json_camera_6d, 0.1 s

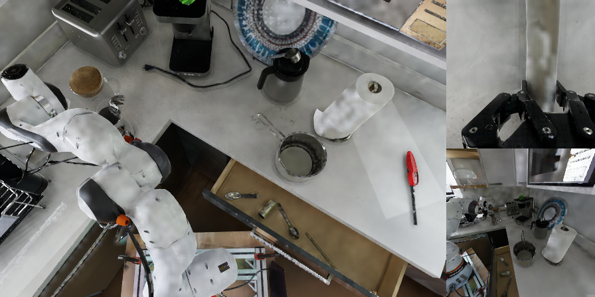R -626 -52 1052, -15 47 87, -71 -66 24, 42. Camera 1015, 0 -34 -94
{"arm": {"position": [-0.626, -0.052, 1.052], "rotation": [-0.685, 0.588, -0.430, -0.714, -0.659, 0.235], "gripper": 0.042}}

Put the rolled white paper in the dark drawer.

{"arm": {"position": [-0.627, -0.051, 1.051], "rotation": [-0.690, 0.579, -0.434, -0.709, -0.663, 0.241], "gripper": 0.041}}
